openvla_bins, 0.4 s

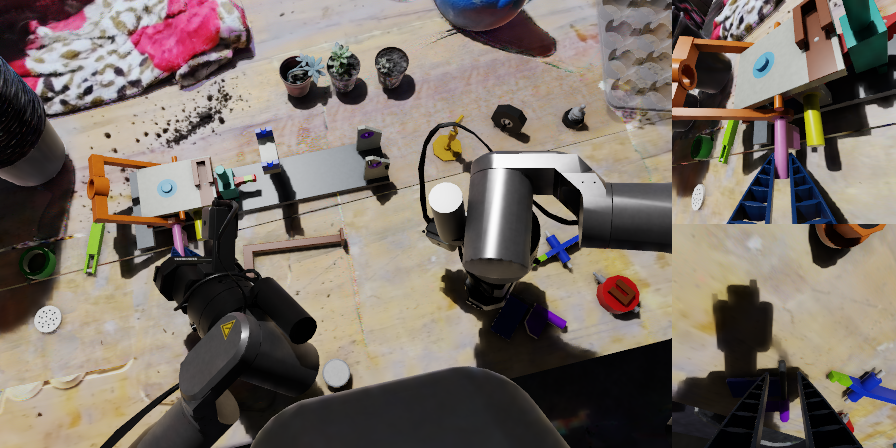R 249 91 824, 27 37 89, 54 -82 18, 28. L -231 45 830, -54 -39 74, 81 1 59, 13. Camera 841, 0 -31 -95

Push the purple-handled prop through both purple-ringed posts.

130 131 135 128 128 128 62 128 128 128 128 128 128 0
